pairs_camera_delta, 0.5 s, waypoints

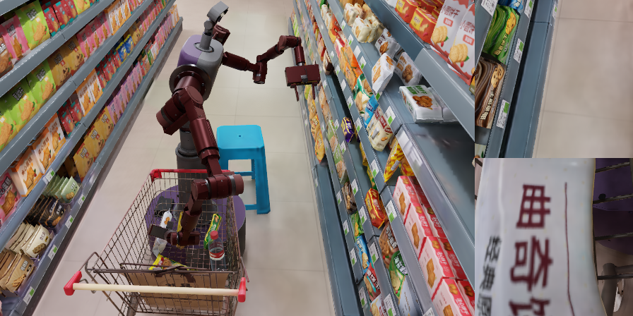R -325 332 1859, -29 9 95, 90 35 24, 71. L 332 -293 2022, 10 97 -23, -99 10 -3, 72. Base. Head -8 34. Camera 921, 0 -83 -56

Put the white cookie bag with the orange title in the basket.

R: position x=-1 y=-23 z=-16 rotation rx=+0.2 ry=-0.1 rz=+0.3 grip=+1 | L: position x=+0 y=+0 z=+0 rotation rx=+0.0 ry=+0.0 rz=+0.1 grip=-1 | base forward=+0 left=+0 turn_left=+0.0 | head pan=+0.0 tilt=+0.1
